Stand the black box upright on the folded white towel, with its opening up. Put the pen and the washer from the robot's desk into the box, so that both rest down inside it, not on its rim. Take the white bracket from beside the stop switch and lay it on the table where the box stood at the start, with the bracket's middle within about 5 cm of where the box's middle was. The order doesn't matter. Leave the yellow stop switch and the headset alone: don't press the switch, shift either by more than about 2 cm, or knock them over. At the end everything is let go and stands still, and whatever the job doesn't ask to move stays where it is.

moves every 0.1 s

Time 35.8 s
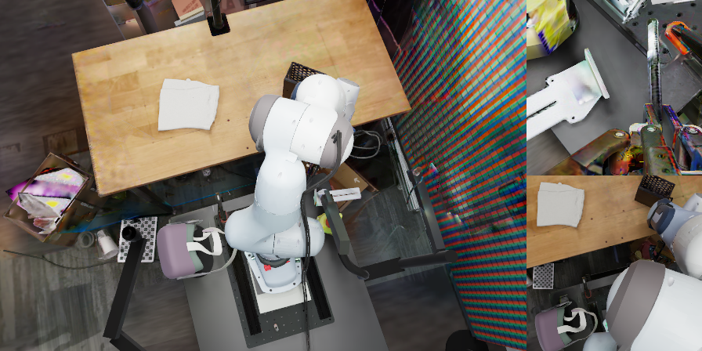C574 R538841349472576441411501545010e517695329

R498449531510517493491
R500459533511520492491
R501466534512522492491
R502471535512523491491
R504474537512523490491
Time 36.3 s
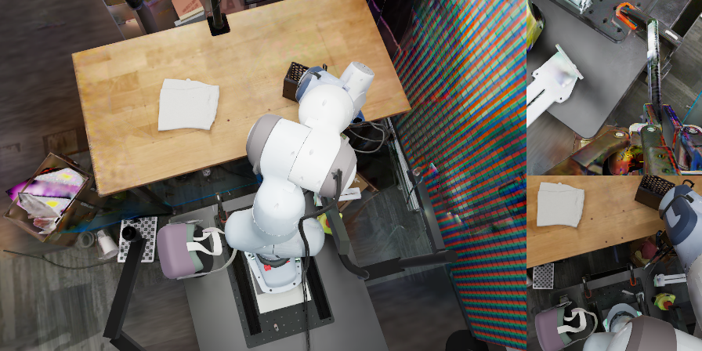C574 R538826362467585460425502566010e516687314

R505476539512523489491
R506476540512523488491
R506476541511524488491
R506476541511524487491
R506477542510524487491
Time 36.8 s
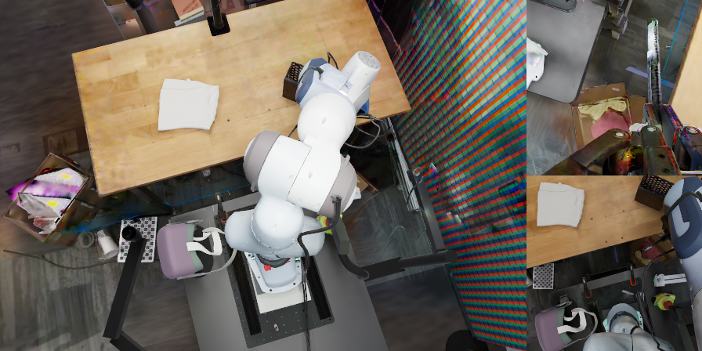C574 R541816377472594480448502585010e514684304

R505477542509524486491
R505477542508523485491
R506477542507523485491
R508477543505522484491
R509477544505522483491
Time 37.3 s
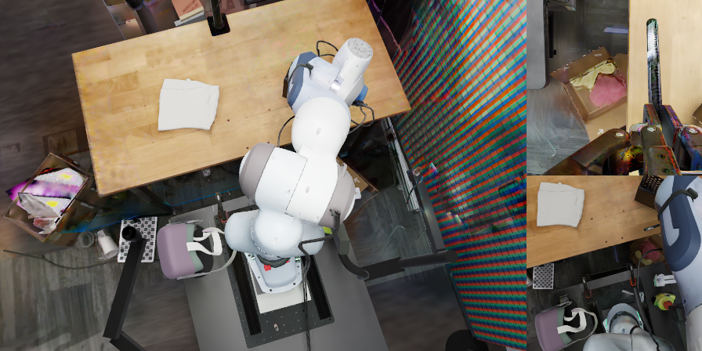C574 R542808391484598495476501597010e513683299

R510477546504522482491
R510478547503522482491
R509479549502522483491
R509481550501522483491
R509485552499522483491
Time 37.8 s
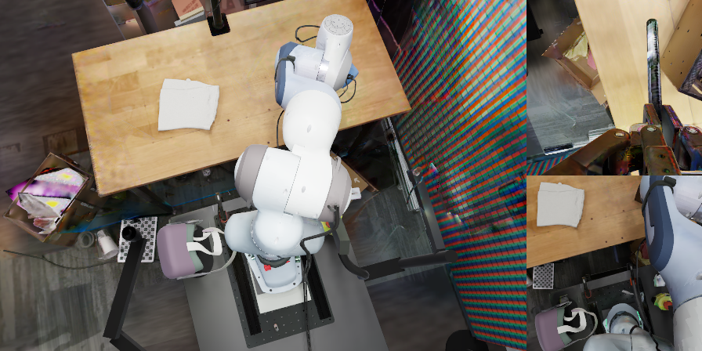C574 R543798406503600500506499600010e511683301

R508490550498521484491
R507496541497516488491
R506499537496513489491
R506501533496511490491
R505501531496510491491
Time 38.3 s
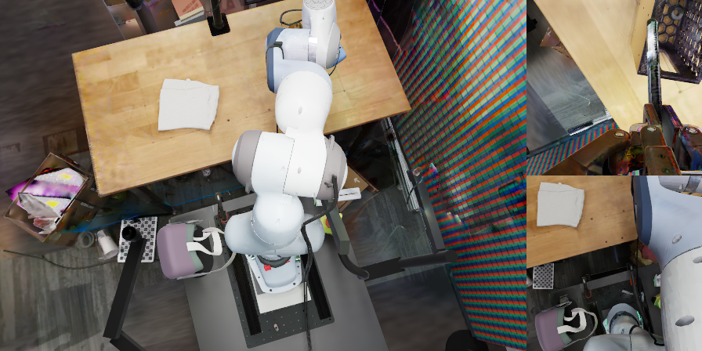C574 R544795417515599497526499597010e510685310

R504501528497509492491
R504502523497506493491
R504503520497505494491
R503503518497504494491
R502503518497504495491
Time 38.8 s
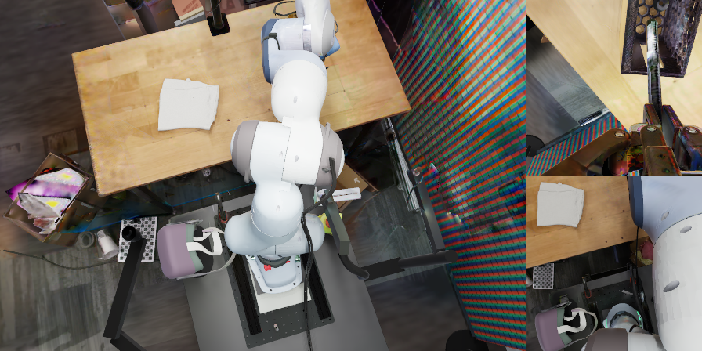C574 R544794422520598493535499594010e509687316

R501504519498504495491
R501504519498504495491
R502504517498503495491
R502504513498501496491
R503505511498500497491
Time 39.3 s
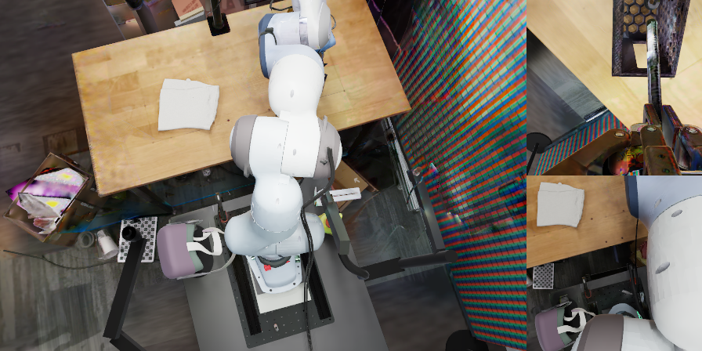C574 R543794425522597491539499592010e508689320

R503504509498500497491
R503504508498499497491
R503504508498499497491
R502504507
R501504505
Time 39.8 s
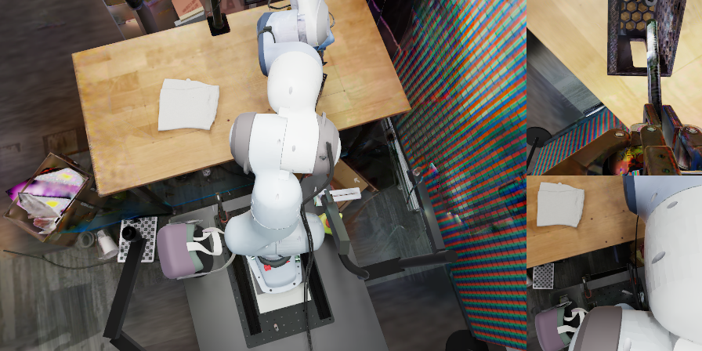C574 R544795427525596490539500592010e508690322

R501502503
hold
R502499499
R501498499
R500499498
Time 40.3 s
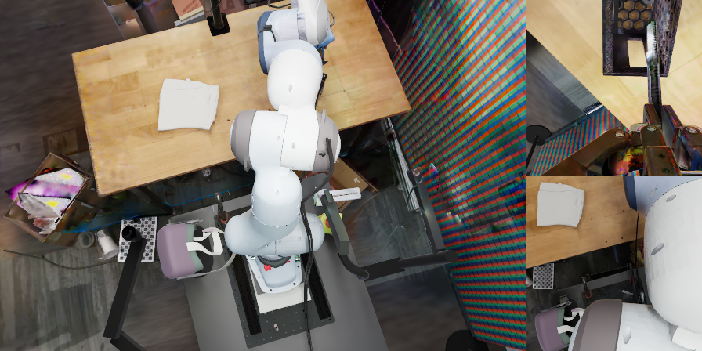C574 R544795428525596489539500592010e508690323

R499499498
R499499498
R499499498
R499499498
R499499498
R499499498
R499499498
R499499498
R499500498
hold
R500501498
hold
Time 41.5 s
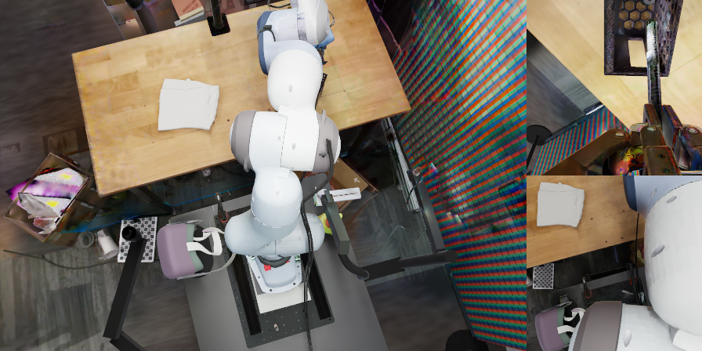C574 R544795427525596489539500592010e508690323

hold
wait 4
R499505501
R498510500
R498524500
R498535502
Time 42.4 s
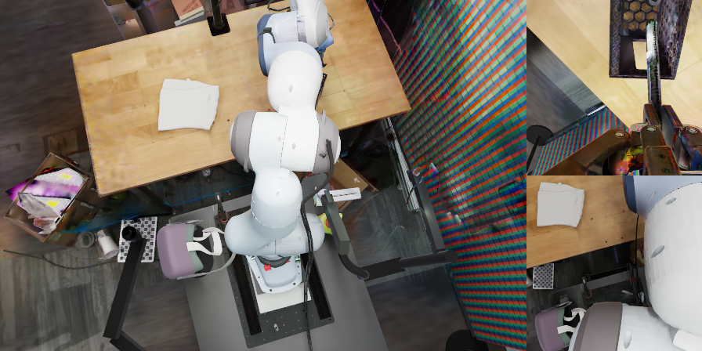C574 R544798426525596489538501592010e508690323

R497546504
R498553506
R499543507
R499541508
R499536509502503499491
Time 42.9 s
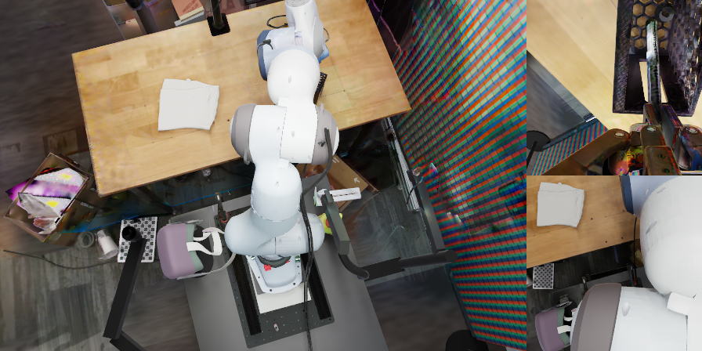C574 R542813425524596489537501593010e508693328

R499534509502503499491
R500526508
R500523507
R500521507
R500520507
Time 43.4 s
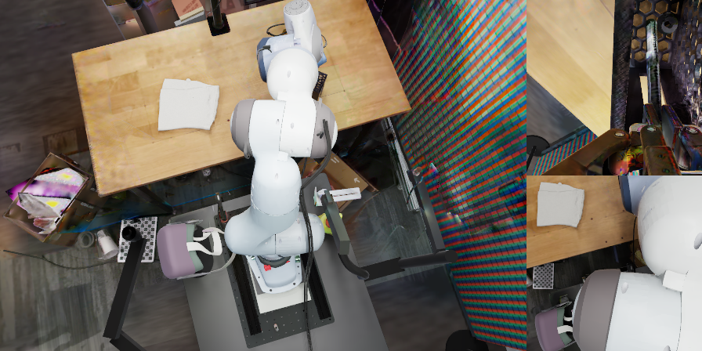C574 R542821426524596489538501593010e508695332

R500519507
R500518507
R500514507
R501514507
R501514507
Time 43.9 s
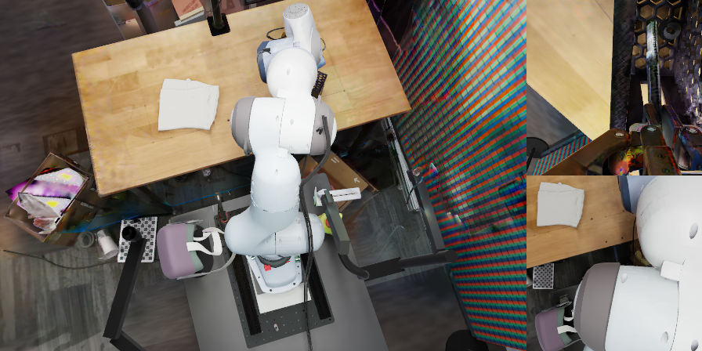C574 R542825426524596489538501593010e508697334

R501515506
R501513506
R501511506
R501508506
R501506506
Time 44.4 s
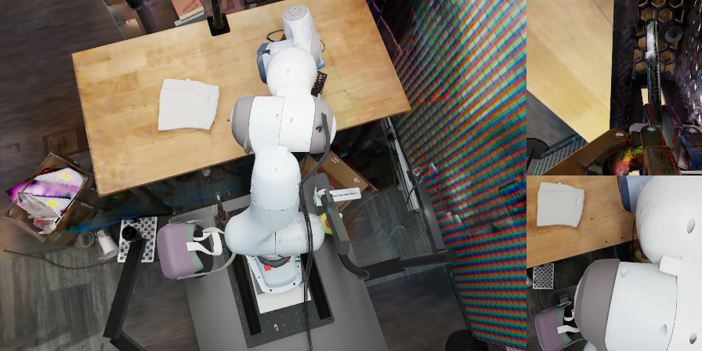C574 R541827426524596489538501593010e508698335

R501506506
R501506506
R501505505
R501504504
R502502504
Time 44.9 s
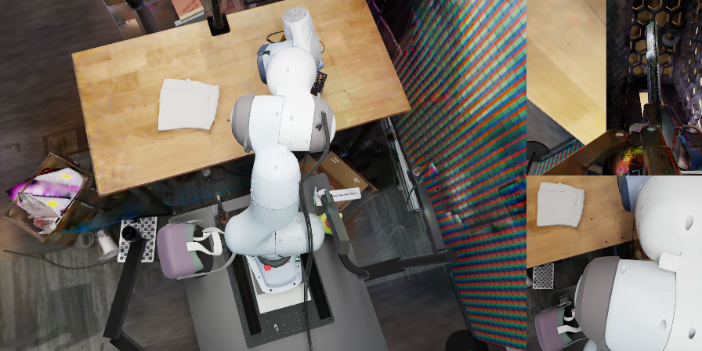C574 R541828427524596490539500592010e508698336

R502500504
R502499503
R501499502
hold
hold
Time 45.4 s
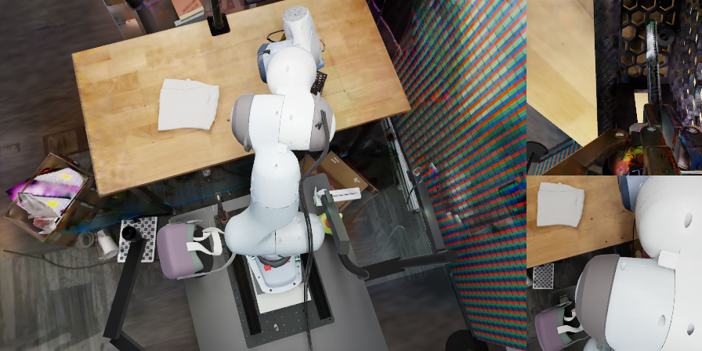C574 R542828428525596490540499592010e508699337

hold
hold
R500499498499500500514
R500498498499500500508
R500498498499500500508
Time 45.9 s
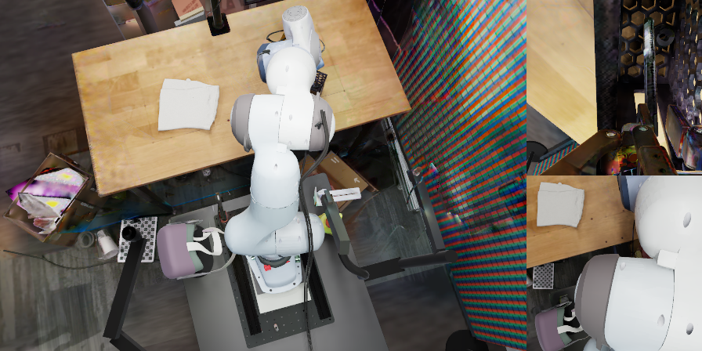C574 R542828428525596490539499592018e508699337

R500498498
R500488498499500501500
R500477498500500502500
R495466496501499505500
R490457493503499509500
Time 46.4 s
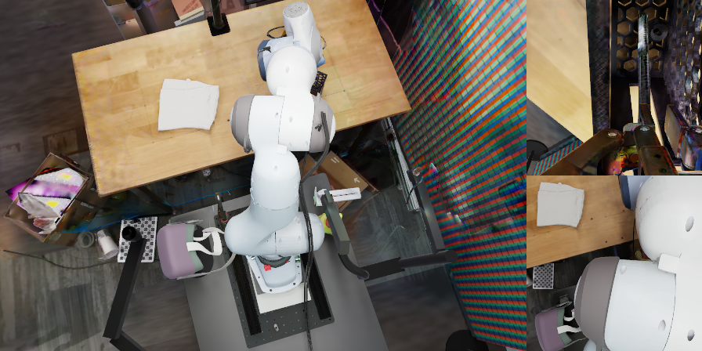C574 R542824429524597491540499592018e508698335

R482462487504499513521
R479472483505499515521
R478483479505499515518
R481491480504499512508
R482496483504498510500
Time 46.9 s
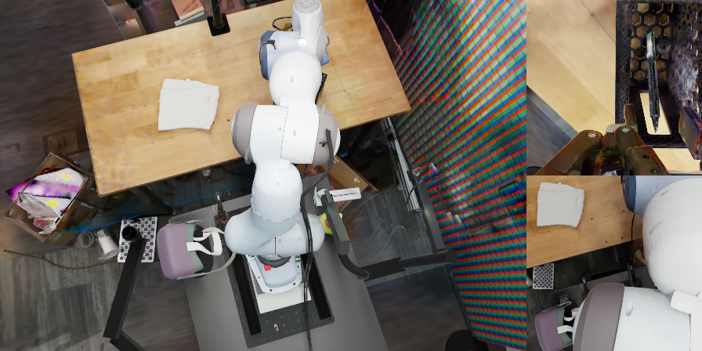C574 R537816426512599495541500591039e509693327

R484499487504498509500
R484500488504498509500
R485500489504499508500
R486499490505499508500
R487499491505499507500
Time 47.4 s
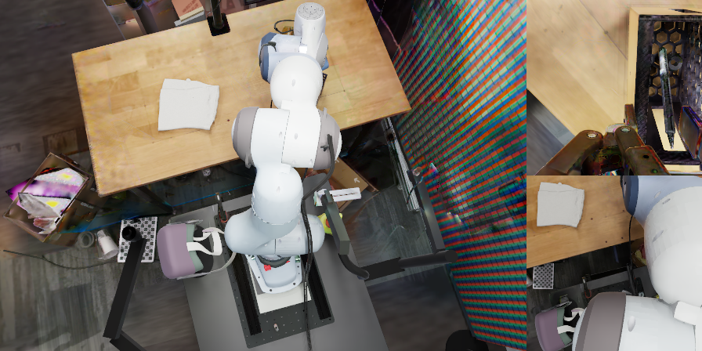C574 R533817424505600497540501591039e509691325

R490497492504499506500
R492497493504499505500
R494496494503499504500
R495496495503498503500
R495496495503498503500
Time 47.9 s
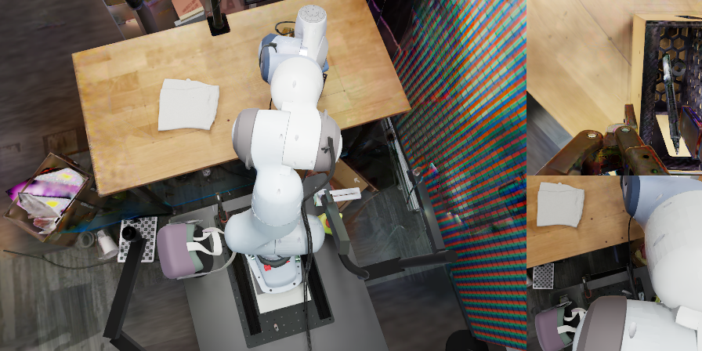C574 R532817423502600498540501592039e509691324

R495496495503499503500
R496496495502499502500
R498497496
R498498498
hold
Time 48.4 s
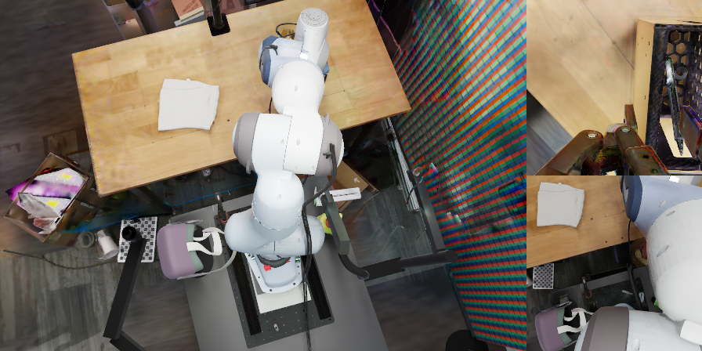C574 R531816422500600500539500592039e510690321

hold
R501502501
R501502502
R501502502
R501502502
R501502502
R501502502
R501502502
R501501502
R501501502
R501500502
R501500502
R501500502
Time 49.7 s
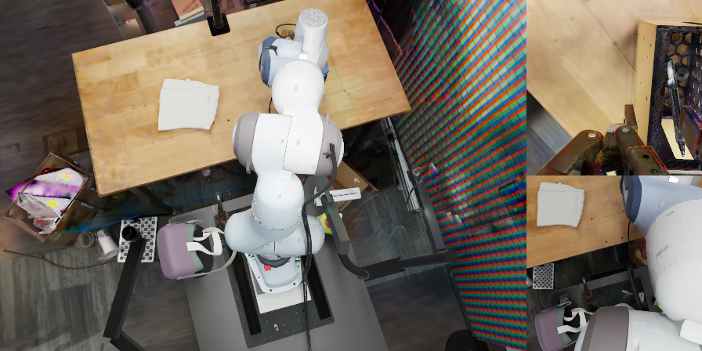C574 R531816422500600500539500592039e510690321

hold
hold
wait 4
R501506499
R501512500
R501519500
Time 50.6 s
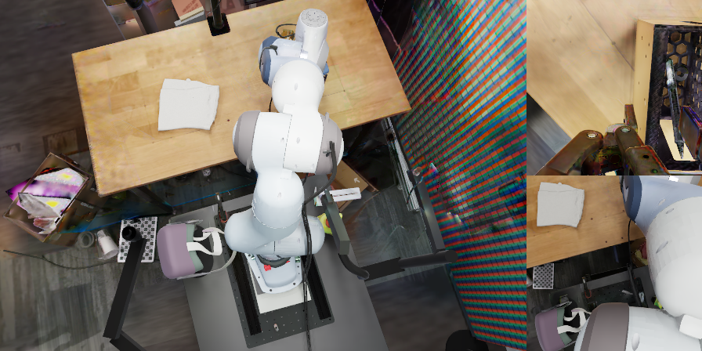C574 R531818422501600500539500592039e510690323

R501522501
R500522500
R500515500
R500512500
R499509500
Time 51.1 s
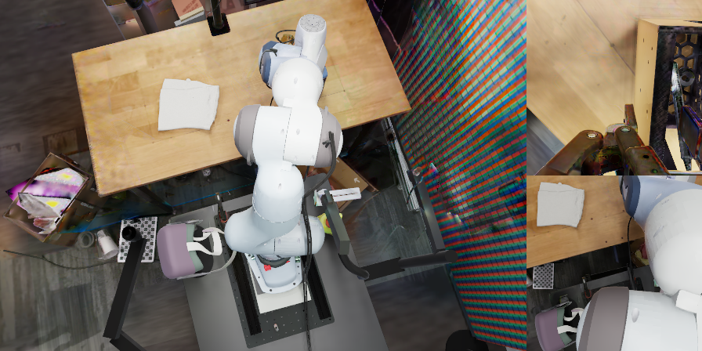C574 R531824422501600499540500592039e510692327

R499509499
R499509499
R499509499
R499510499
R499507498
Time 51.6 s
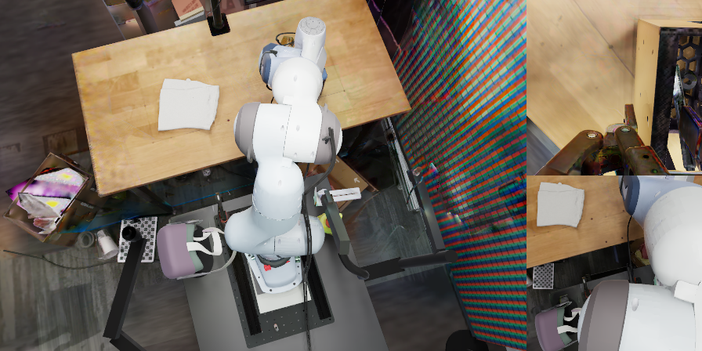C574 R532827423501600499540500592039e510693328

R499504498
R499502498
R499500498
R499500498501500501462
R499500498501500501462
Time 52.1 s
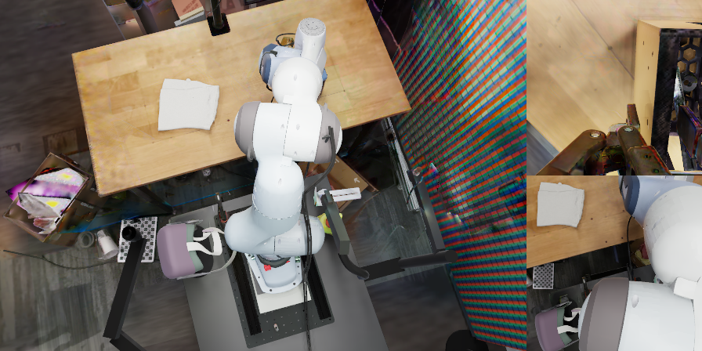C574 R531828423501600500540500592030e510694329

R499500497501500501465
R499500497500500500476
R499499498500500500486
R499499498500500500488
R499499498500500500488
R499499498500500500488
R499499498
R499499498
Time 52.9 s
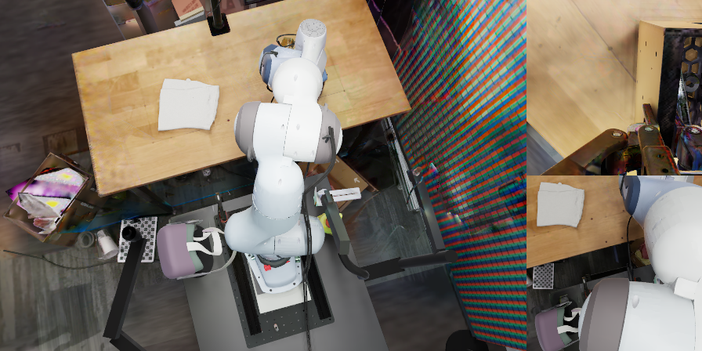C574 R532828423500600500540500592013e510694329

R499499498
R499499498
hold
hold
hold
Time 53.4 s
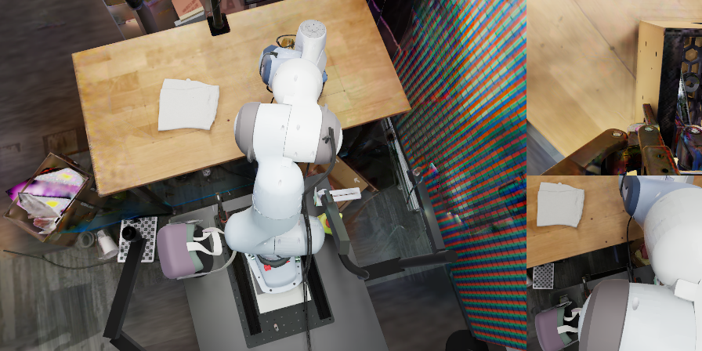C574 R531828422500600500540500592013e510693328

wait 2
R500490501
R500481501
R494468500
R490458499500499500490
R477458498500498499490
R467463497500497499490
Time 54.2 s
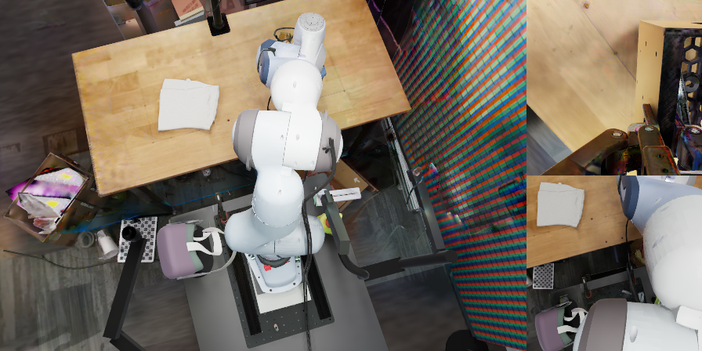C574 R527819422499600501538499593013e509690323

R469474496
R465485494499498498490
R463493493
R459497493499499498490
R470497495
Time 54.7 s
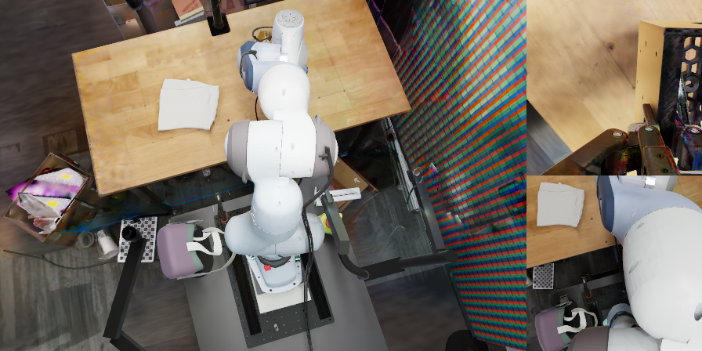C574 R512815420498600500534500594013e506688318

R469496497500499498490
R468495498
R462495498500499498490
R470495499
R468495498500499498490
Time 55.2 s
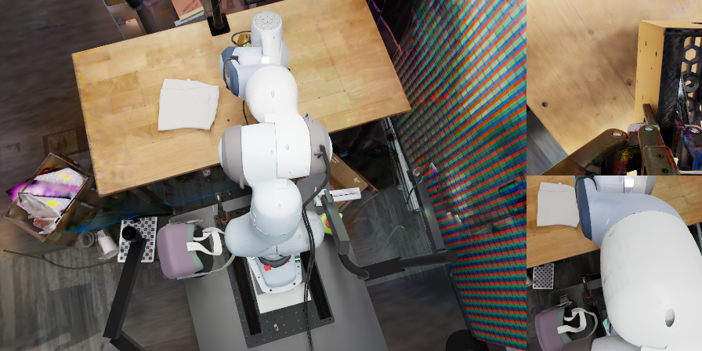C574 R498815418498600500531501595013e503687317

R467496498501499498490
R461496498501499498490
R470496499
R468495499501499498490
R466495500
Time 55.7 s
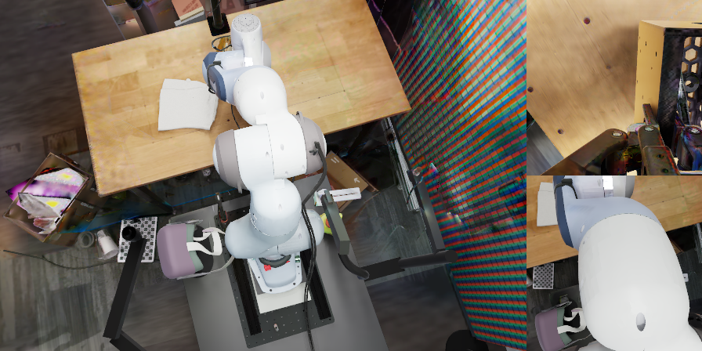C574 R484815416498600499527501596013e500687316

R461496500501499498490
R469496501
R467496502501499498490
R465496503
R460496503501499498490
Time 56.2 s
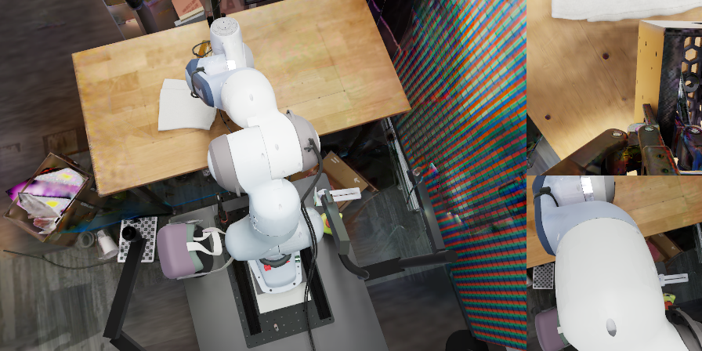C574 R470815414499600499524501597013e498687316

R468496506
R465497507501499498490
R463498507
R457500507500499498490
R466501508
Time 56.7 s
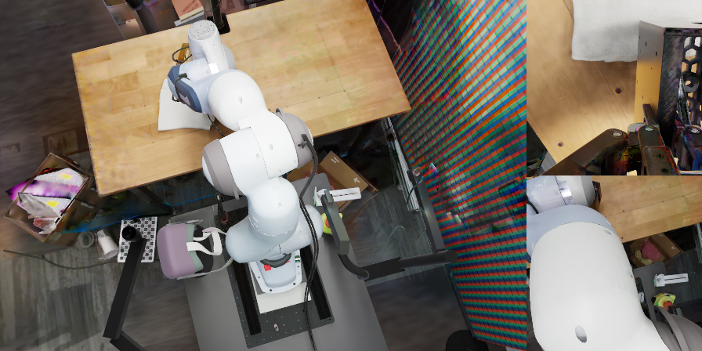C574 R456814411499600501521500598013e495688316

R464501508500499498490
R462501508
R456501508500499498490
R465501508
R463503508499499498490
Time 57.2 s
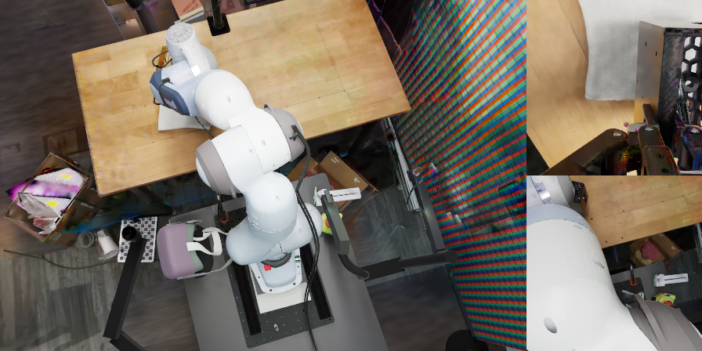C574 R442814410498600501518499598013e491689318

R461506508499499498490
R461507508
R463514508500499498490
R470518509
R476520510
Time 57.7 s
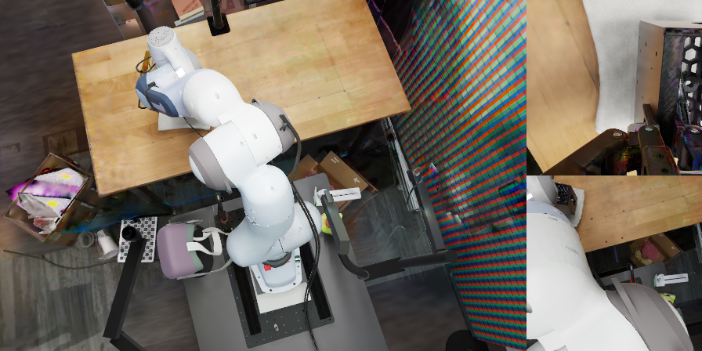C574 R430817408499600500514500599013e487692322

R481518512500500498490
R486517514
R489515514
R491514514
R492513513
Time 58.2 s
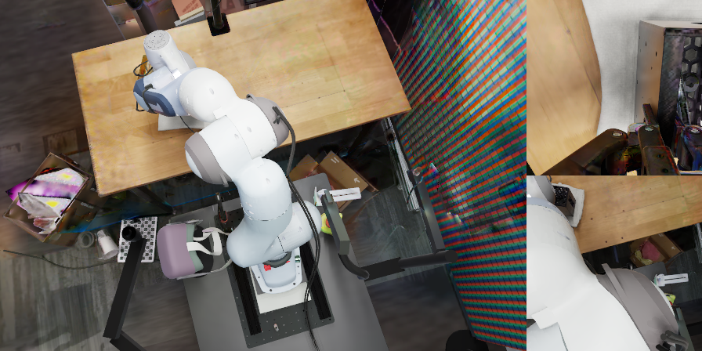C574 R427822408500600498513502599013e485694325

R493512513
R493512513
R493511512
R493508512
R493506512
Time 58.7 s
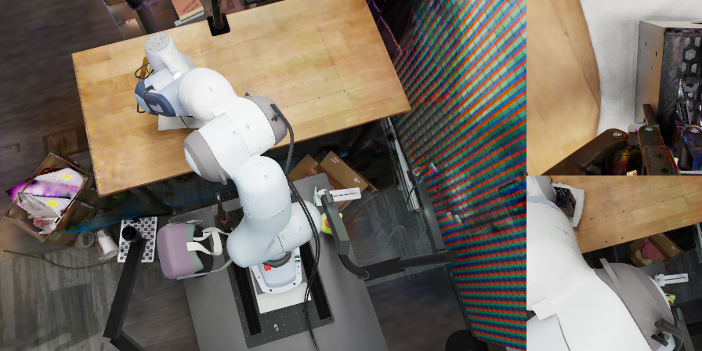C574 R427825408500600498513502599013e484695327

R494504512
R494504512
R494504512
R494504512
R495504511
R497504508
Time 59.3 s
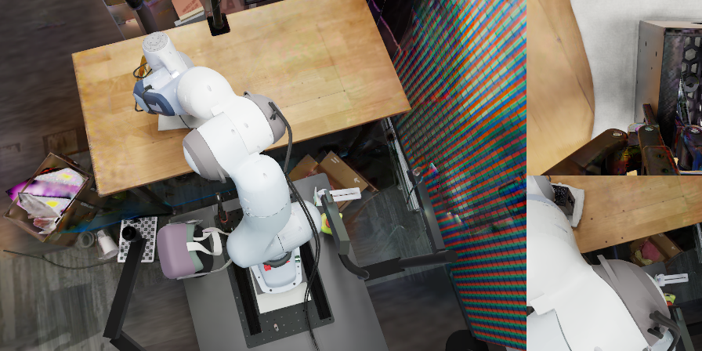C574 R426825411500600500514500599013e483696328

R499504505
R501503502
R502503500
R502503499
R502503499
R502503499
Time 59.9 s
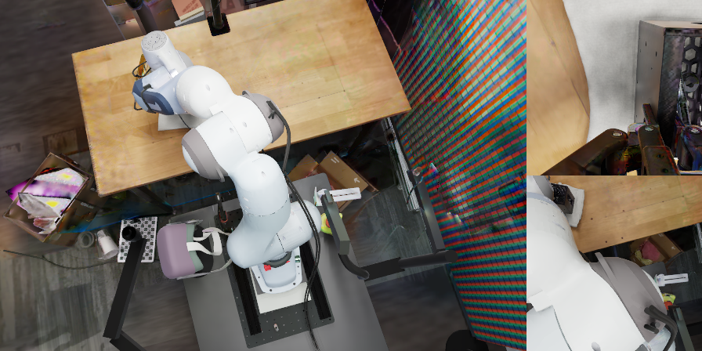C574 R425826412500600500515500599013e482697329

R502503499500500500526
R502503499500500500526
R502503499500500500526
R501500498500500500515
R499495498500500501506
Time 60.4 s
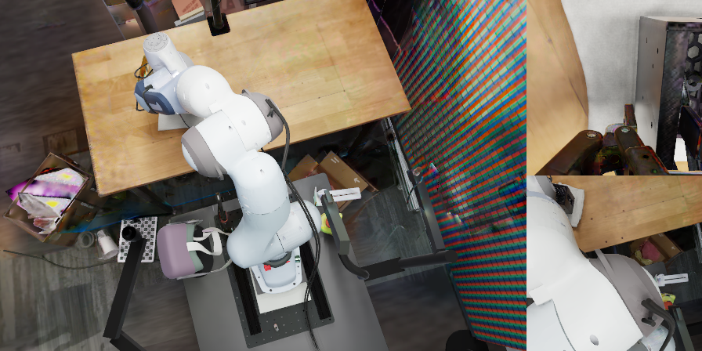C574 R426828412501600500515500599039e482698330

R498493498
R498492498
R499493498
R499494497
R499496496
